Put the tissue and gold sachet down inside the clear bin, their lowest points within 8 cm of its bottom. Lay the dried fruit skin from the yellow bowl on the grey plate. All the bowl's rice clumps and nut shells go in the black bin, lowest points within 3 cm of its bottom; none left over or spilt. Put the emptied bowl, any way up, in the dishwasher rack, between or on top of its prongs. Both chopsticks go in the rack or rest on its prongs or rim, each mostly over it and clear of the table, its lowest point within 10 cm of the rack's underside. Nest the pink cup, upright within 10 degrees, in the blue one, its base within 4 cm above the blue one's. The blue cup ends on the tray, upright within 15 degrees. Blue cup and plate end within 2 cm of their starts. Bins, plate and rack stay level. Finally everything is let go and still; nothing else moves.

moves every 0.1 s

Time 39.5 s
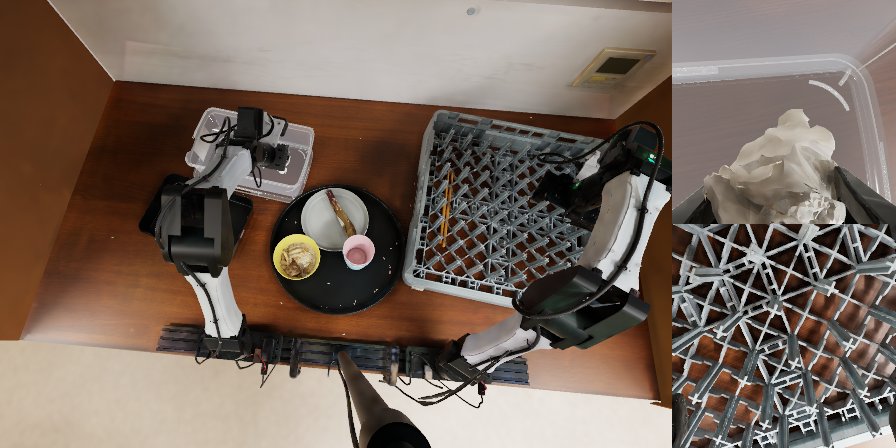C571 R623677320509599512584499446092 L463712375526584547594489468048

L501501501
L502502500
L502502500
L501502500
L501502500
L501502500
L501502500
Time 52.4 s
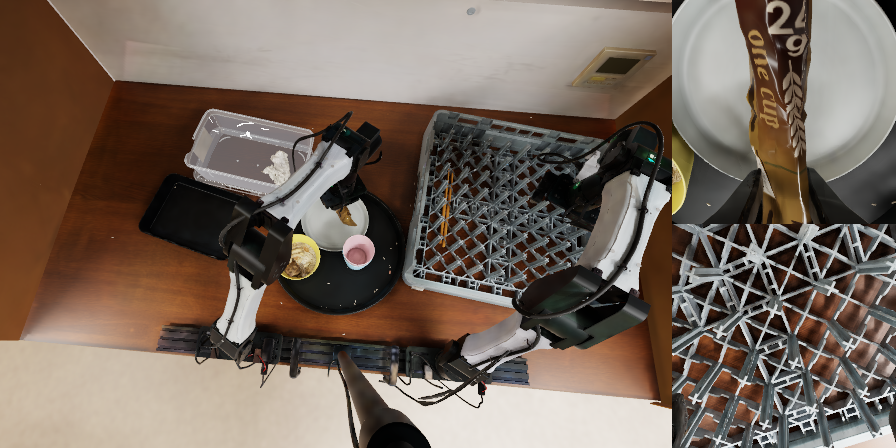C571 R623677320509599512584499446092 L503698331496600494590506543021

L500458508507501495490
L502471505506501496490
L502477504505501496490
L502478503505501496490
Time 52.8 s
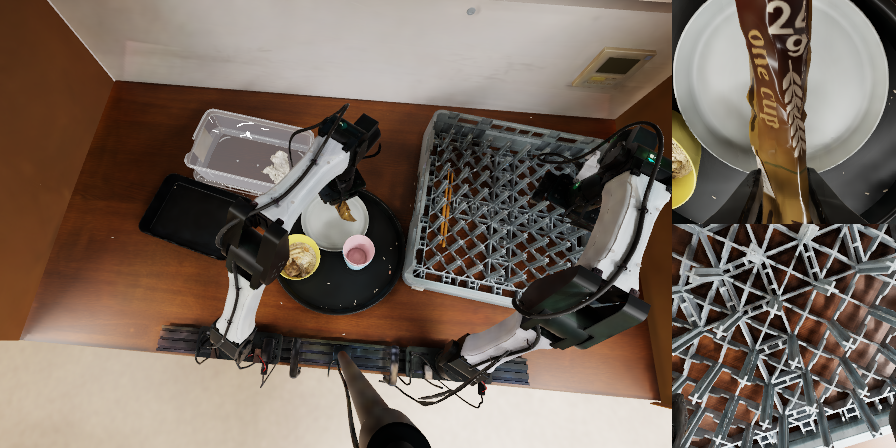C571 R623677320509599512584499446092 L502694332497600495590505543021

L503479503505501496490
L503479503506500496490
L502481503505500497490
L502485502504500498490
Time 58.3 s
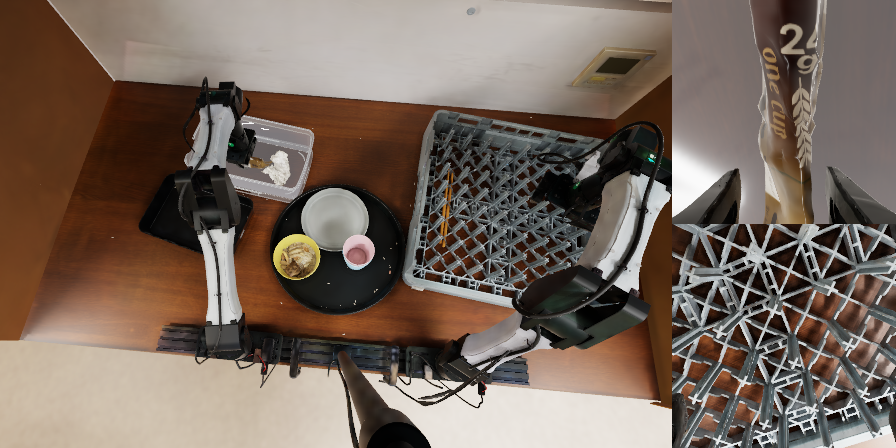C571 R623677320509599512584499446092 L437722374501600499524501597041

L500496502
L500496502
L500496501
L500496501
L500497501
L500497500
L500497500
L500497500
L500497500
L500497500
L500497500
L500497500
L499497500
L500498500
L500497500
L500498500
L500498500
L500498500
hold
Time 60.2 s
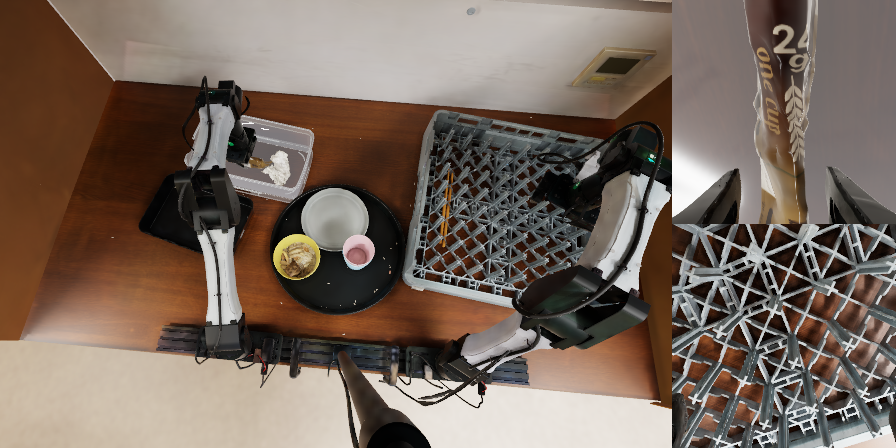C571 R623677320509599512584499446092 L437722375501600499524500597041

hold
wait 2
L499488499502500501500
L499476500504500501500
L499449502510500501500
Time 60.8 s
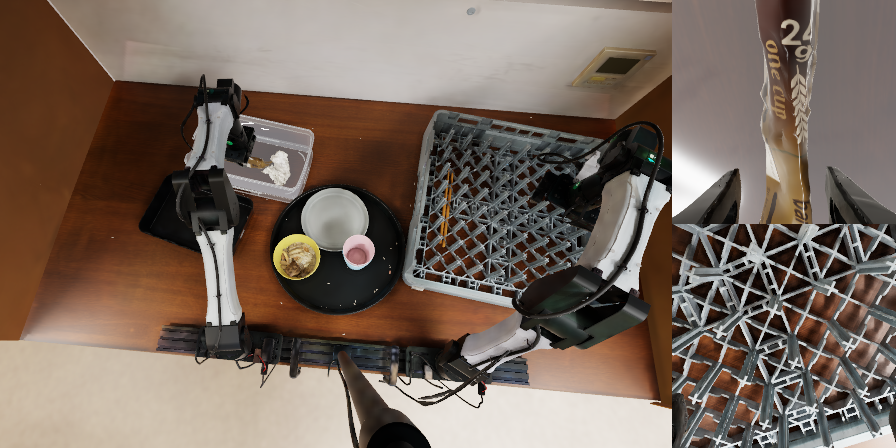C571 R623677320509599512584499446092 L437719374501600500524500597041

L499429503514500501500
L503426495514505501500
L507433487512510502500
L518463466505523502500
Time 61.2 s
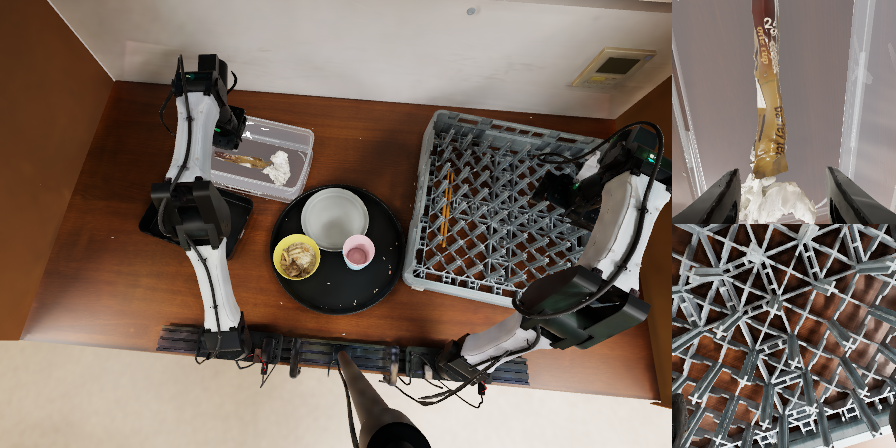C571 R623677320509599512584499446092 L437694373500599517525484595041

L527488451500535503500
L538506435495547505500
L543511429494554506500
L544511427494558506500
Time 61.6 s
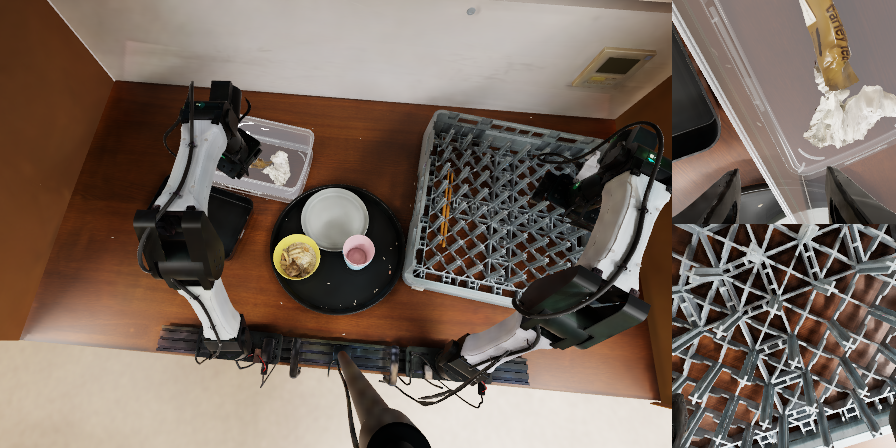C571 R623677320509599512584499446092 L446691353502599516559486580041

L543510427495560506500
L542510428495560505506
L541510428495560505506
L539511431495558505500
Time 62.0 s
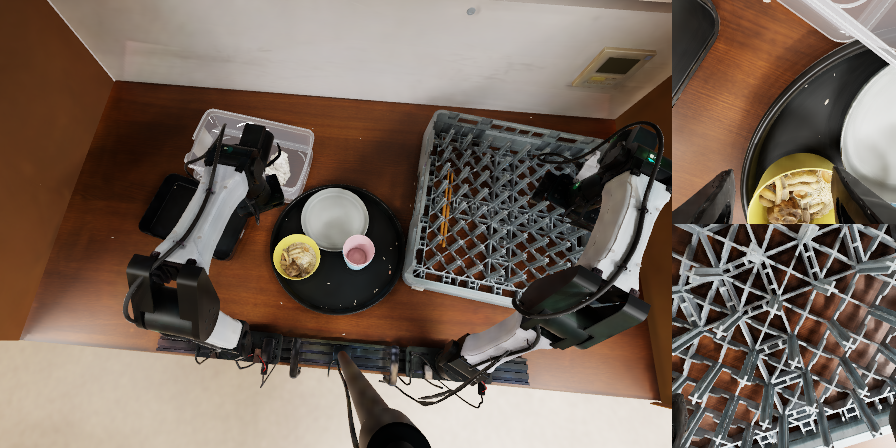C571 R623677320509599512584499446092 L462693324504600508596494526046

L538511432494557505500
L531510443495548505500
L524509453495540505500
L516508465496530504500
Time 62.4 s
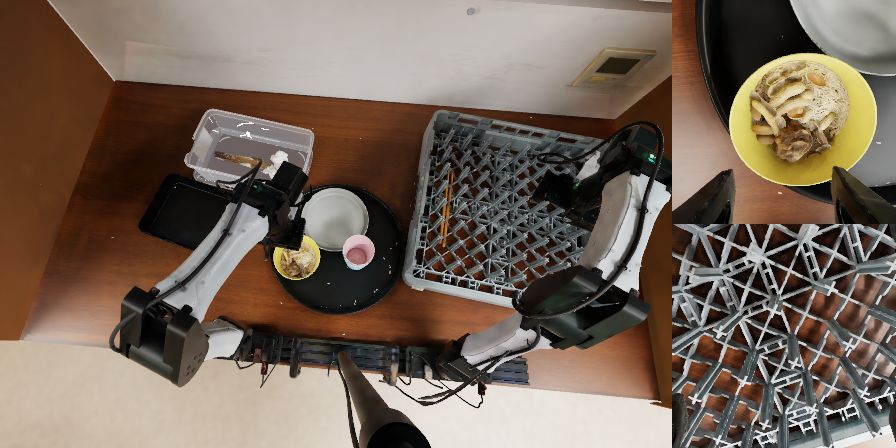C571 R623677320509599512584499446092 L472694307504600503598496482046

L512508472496524504500
L506507484497515504500
L502505492498509503500
L499505497498505503500
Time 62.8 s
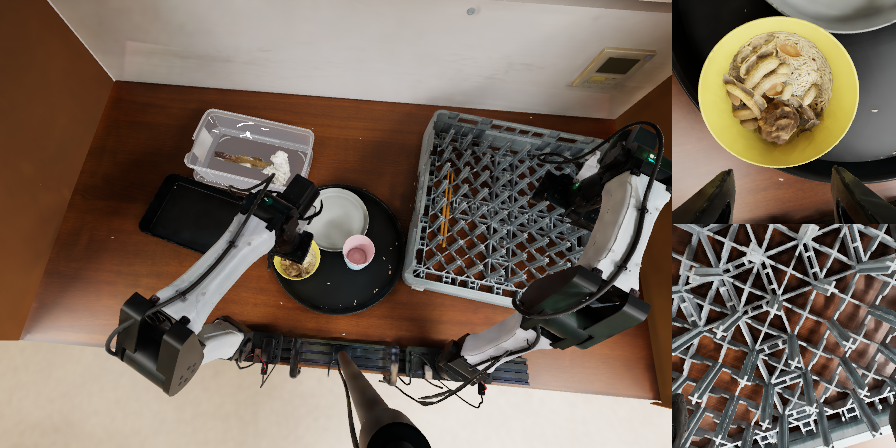C571 R623677320509599512584499446092 L476695300504600501594497465046

L498505498498504503500
L498505498498504503500
L498505498498503503500
L499505498498503503500
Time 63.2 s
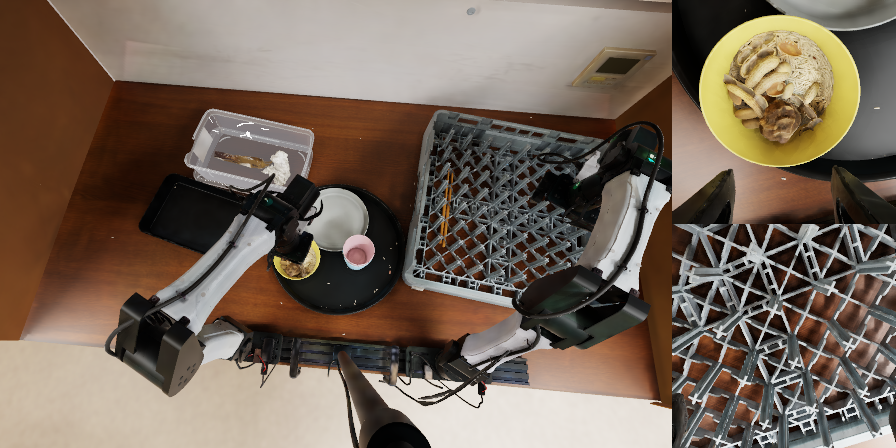C571 R623677320509599512584499446092 L476695300503600501593498463046

L499504498498502502500
L499504499
L499503500
hold
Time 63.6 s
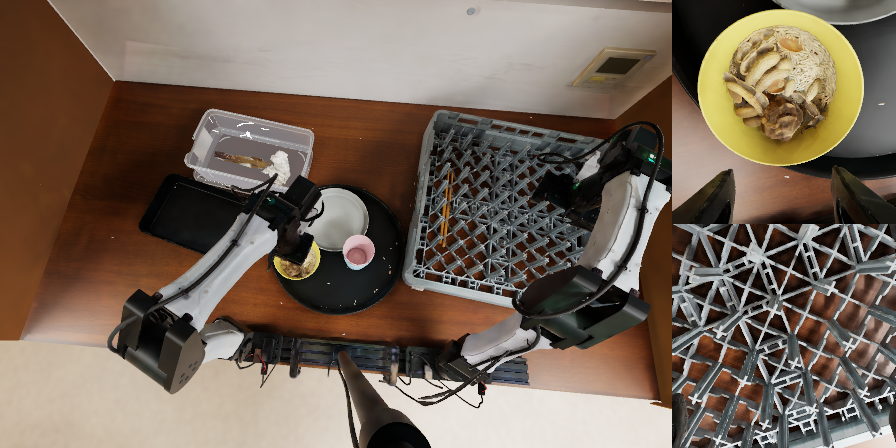C571 R623677320509599512584499446092 L475696300502600500592499461046

hold
hold
hold
L498509496498499502500
L496518492495500503500
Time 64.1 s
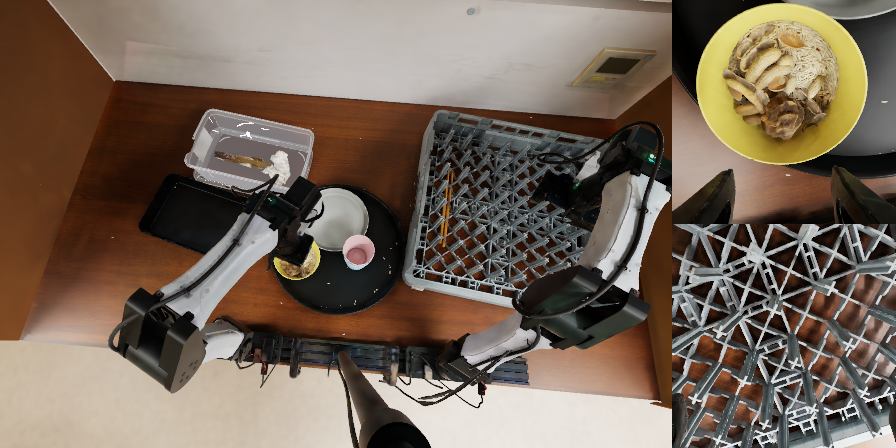C571 R623677320509599512584499446092 L475697298500600497592499461046

L494533489493500504500
L496542490493500503500
L496542491494500502500
L497538492496500501500
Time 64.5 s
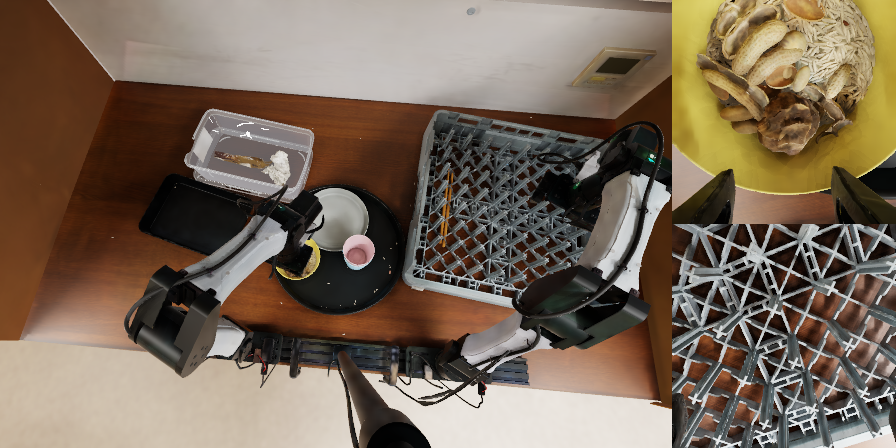C571 R623677320509599512584499446092 L473711295495599490592500461046

L499529496
L500523497
L501512500
L502505502501499499500
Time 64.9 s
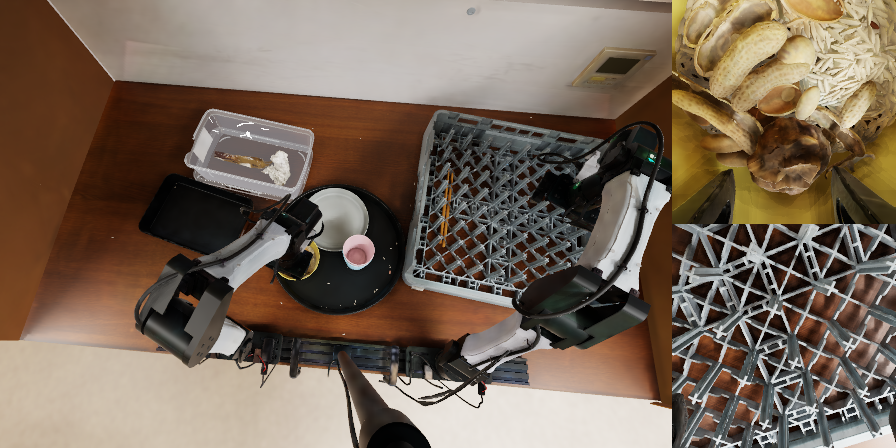C571 R623677320509599512584499446092 L472718294495599489592500461046

L504502504502499498500
L505502506502499497500
L503501504
L503500503
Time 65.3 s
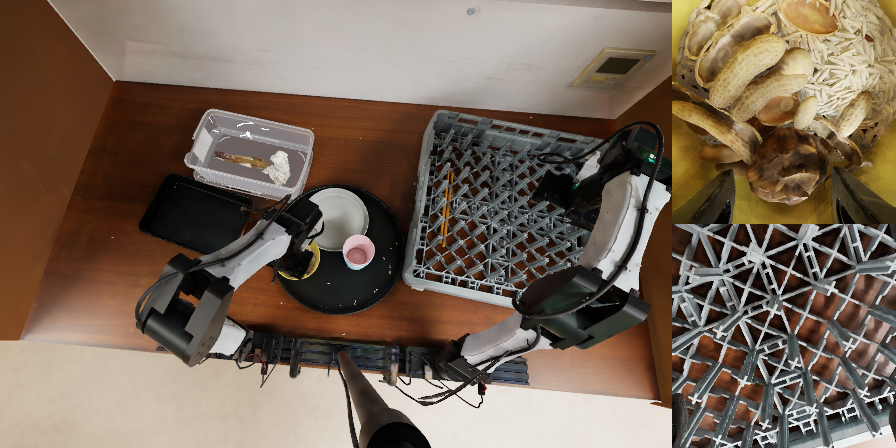C571 R623677320509599512584499446092 L473719295496599490592500461046

L503500502
L503500502
L503500502
L503500502
L502500502
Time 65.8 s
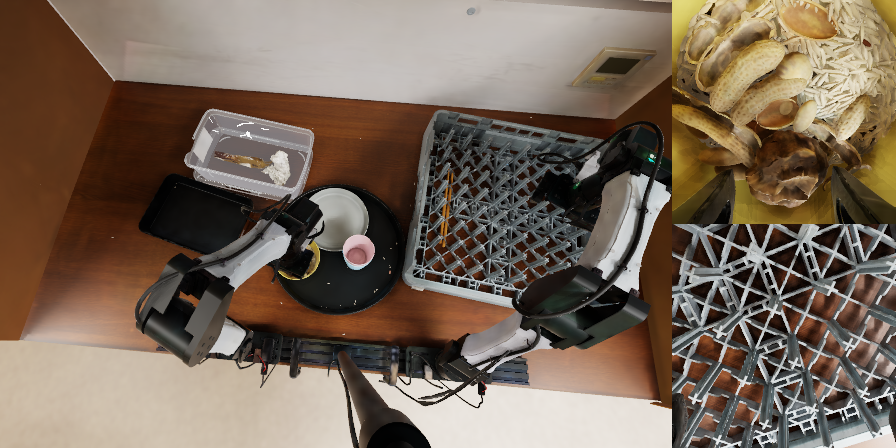C571 R623677320509599512584499446092 L473719295496600491592500461046

L502500501
hold
hold
hold
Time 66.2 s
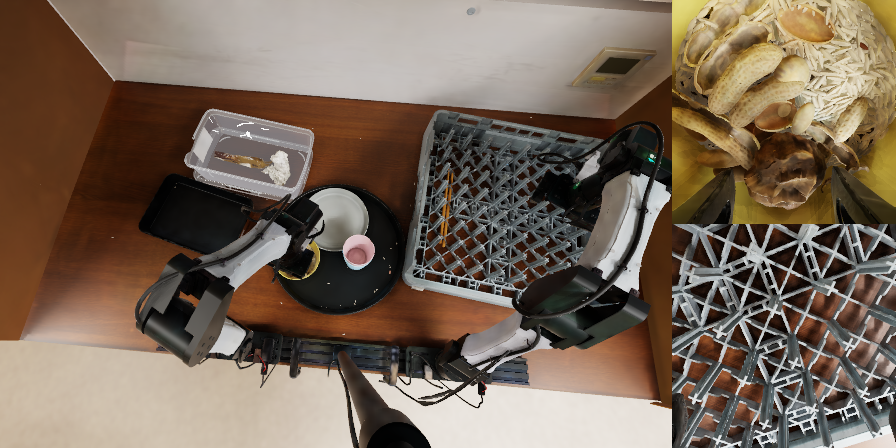C571 R623677320509599512584499446092 L473719295497600491592499461046

hold
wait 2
L500501500
L500503500500500501500
L499504500
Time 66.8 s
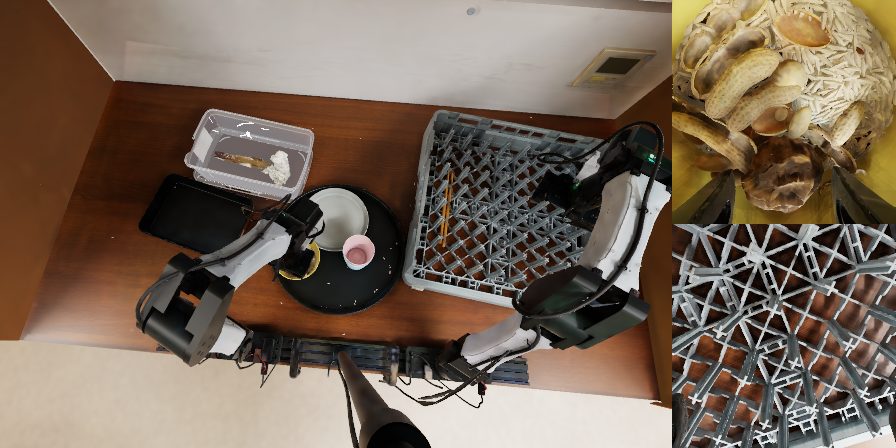C571 R623677320509599512584499446092 L474719296497600491592499461046

L499505499499500502500
L498505499
L498505500498500502500
L498505499
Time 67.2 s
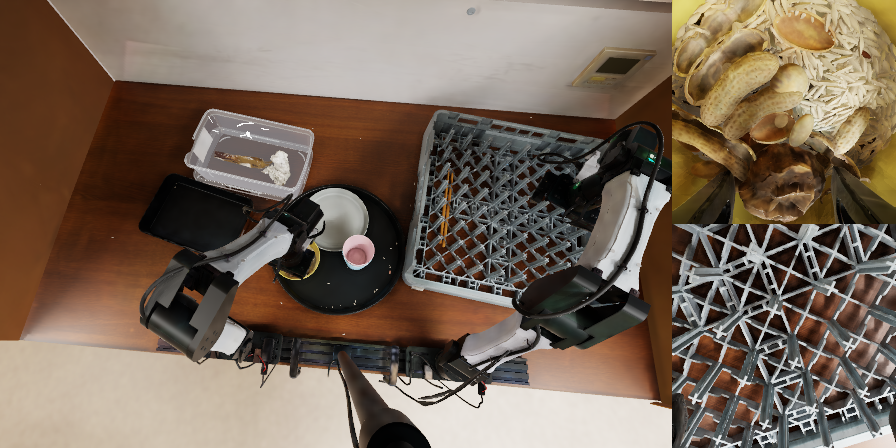C571 R623677320509599512584499446092 L474721295497599490592499461046

L500500500500500500500
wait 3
L500500500500500500495
L500500500500500500495
L500500500500500500492
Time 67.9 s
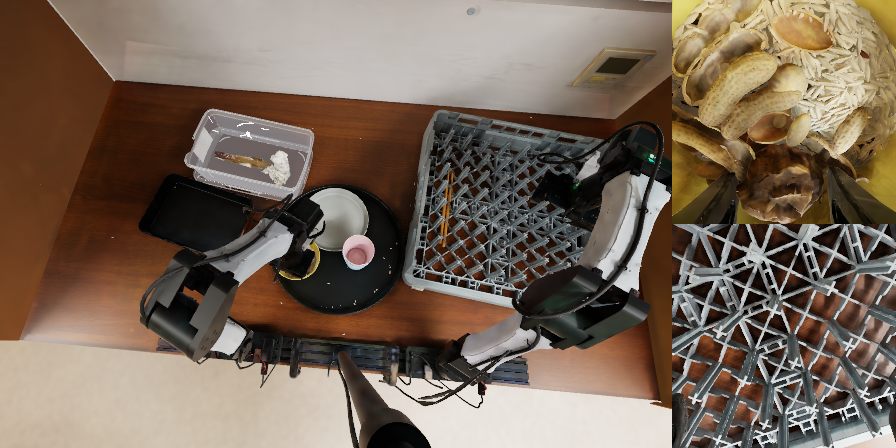C571 R623677320509599512584499446092 L474721295497599490592499461043

L499500500500500500492
L499500500500500500492
L500500500500500500492
L500500500500500500495
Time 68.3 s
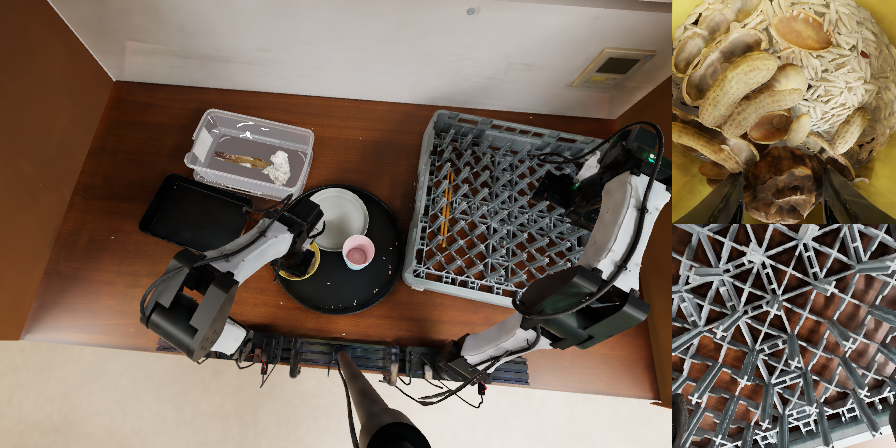C571 R623677320509599512584499446092 L474721295497599490592499461037

L500500500500500500495
L502491505500500500506
L506482511
L507460513
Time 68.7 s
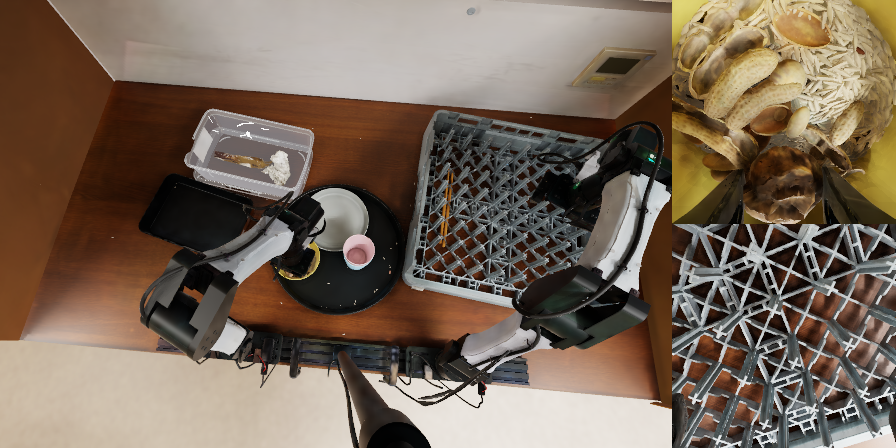C571 R623677320509599512584499446092 L474718296495599487592499461037

L508443514
L507455513504500498500
L508472513507500496500
L504487507504500498500
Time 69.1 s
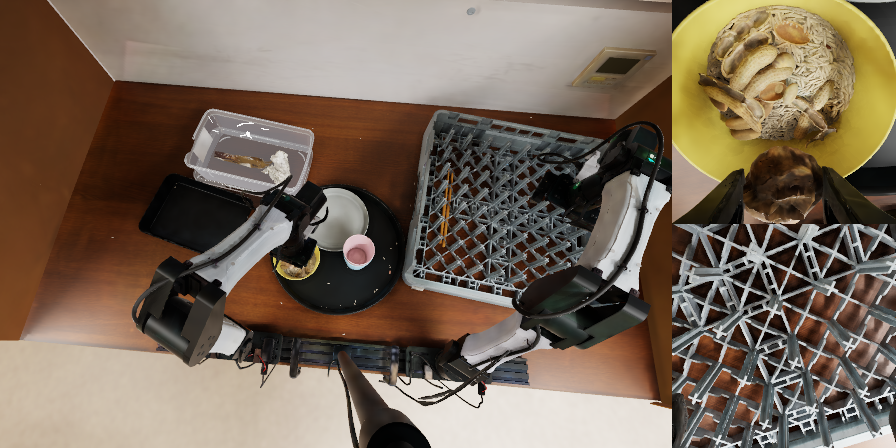C571 R623677320509599512584499446092 L475707298496599488592499461037

L502491504
L502491504503500499500
L503491505503500498500
L502492505503500498500
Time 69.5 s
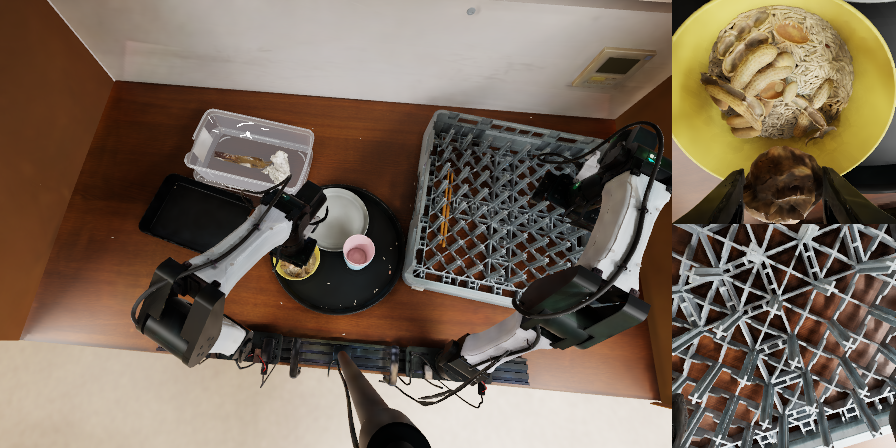C571 R623677320509599512584499446092 L475706298496599489592499461037

L502494504
L501497502
hold
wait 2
L507499508
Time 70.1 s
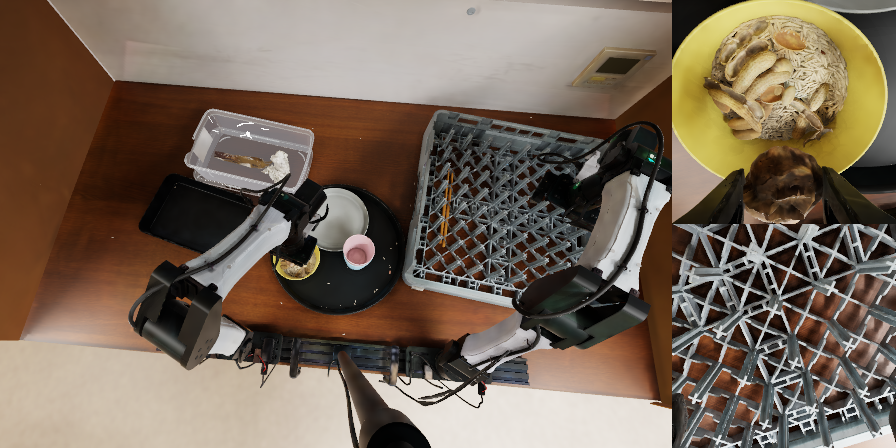C571 R623677320509599512584499446092 L476705299497600491592499461037

L514499516502500500500
L528500533503500499500
L537505542502500500500
L544508549503499500500
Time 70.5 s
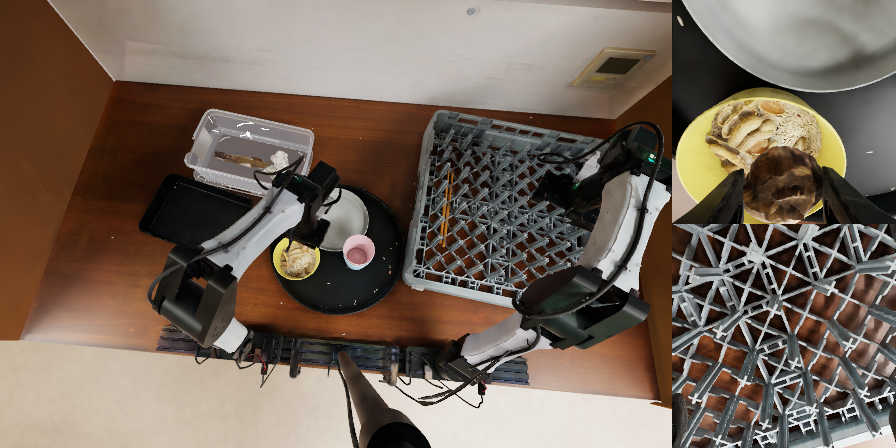C571 R623677320509599512584499446092 L485702311500600495591498459037

L546509551503498500500
L539521543503498501500
L531532534502498502500
L518545520500498503500
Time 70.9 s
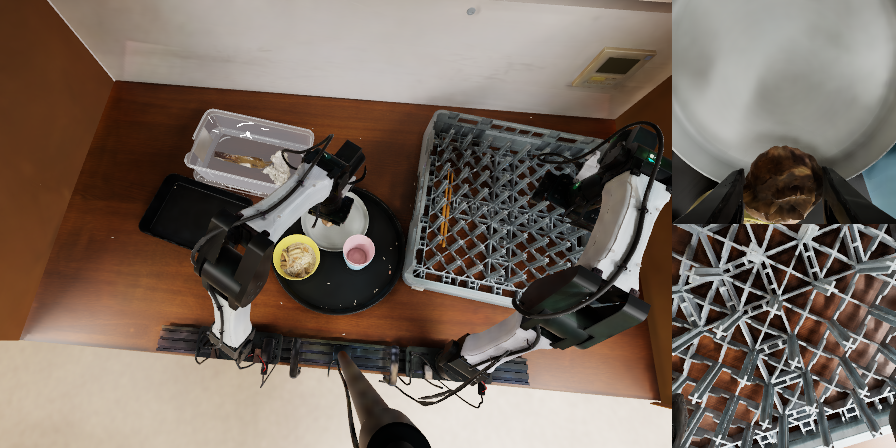C571 R623677320509599512584499446092 L499707326503600500591497460037

L511550513499498503500
L504545505498499504500
L501540500498499504500
L498530496498499504500
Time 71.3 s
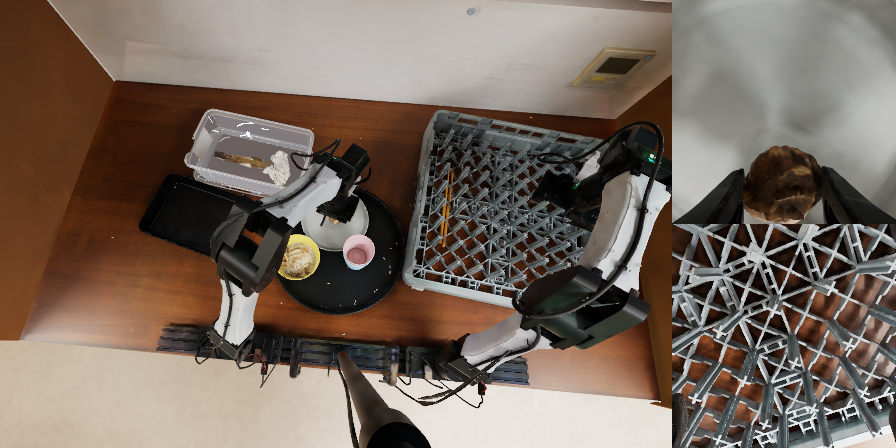C571 R623677320509599512584499446092 L502716331505600502592496460037

L495523492497499505500
L494519491496499505500
L494519492497499505500
L495519492497499505514
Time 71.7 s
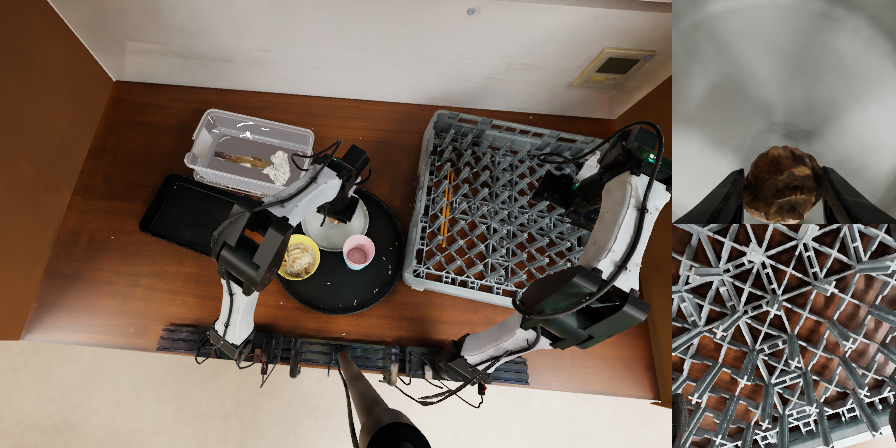C571 R623677320509599512584499446092 L502717331504600501592497460039

L494519492497499505513
L495516493497499504508
L497509496498499503500
L499503499
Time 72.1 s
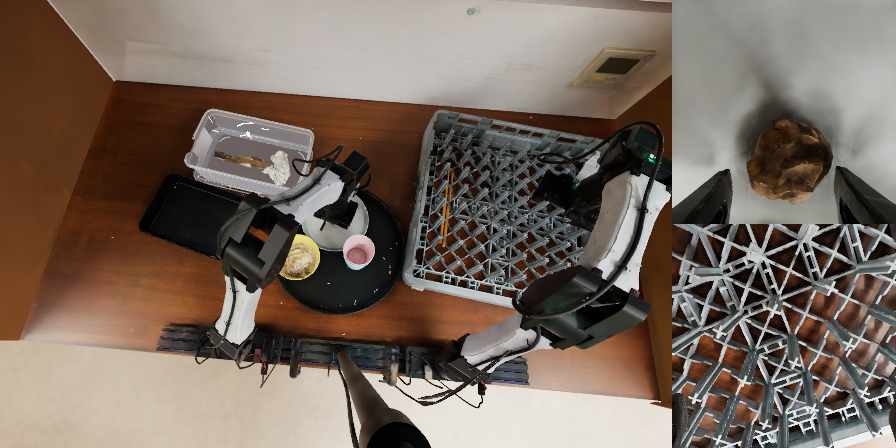C571 R623677320509599512584499446092 L501722329500600498592499461049

hold
hold
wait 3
L501487500
L501474500
